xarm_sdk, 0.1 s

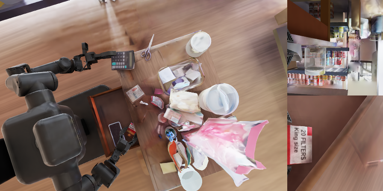R 231 -147 -78, 52 41 -75, 62 -78 -1, 65. L 324 359 9, 98 -20 0, 0 1 100, 18. Camera 380 -4 1177, 1 4 -100, 93 -38 0
right.set_servo_cartesian([231.0, -147.4, -78.0, -179.6, -41.5, 38.0])
right.set_gripper_position(516)
left.set_servo_cartesian([324.2, 359.4, 8.8, 89.8, 0.3, 78.6])
left.set_gripper_position(140)

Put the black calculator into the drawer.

right.set_servo_cartesian([234.9, -148.5, -75.1, -180.3, -42.3, 38.5])
right.set_gripper_position(547)
left.set_servo_cartesian([324.2, 359.4, 8.8, 89.8, 0.2, 78.6])
left.set_gripper_position(2)
